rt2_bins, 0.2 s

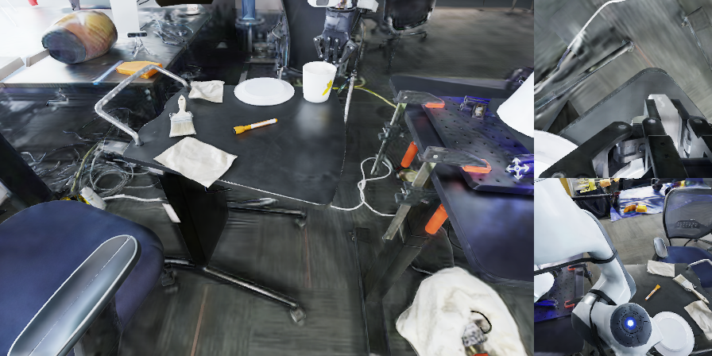R 350 -347 62, 0 0 -100, -83 56 0, 16. Camera 438 463 377, 10 -71 -70, -99 -13 -1

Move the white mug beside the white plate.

0 129 127 127 128 128 128 94
